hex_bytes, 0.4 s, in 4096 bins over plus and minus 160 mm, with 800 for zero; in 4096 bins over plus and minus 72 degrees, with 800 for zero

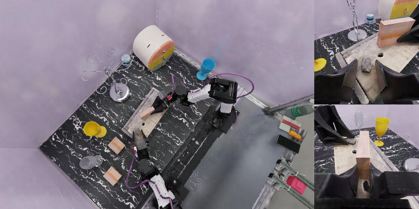R -24 888 218, -84 -8 -54, -54 0 84, 21. L -96 891 98, -28 0 96, 96 0 28, 43. Camera 1056, 1 96 28, 100 -1 0

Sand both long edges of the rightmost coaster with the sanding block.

800804802800800800FFF8087E67FD80A804801FFF
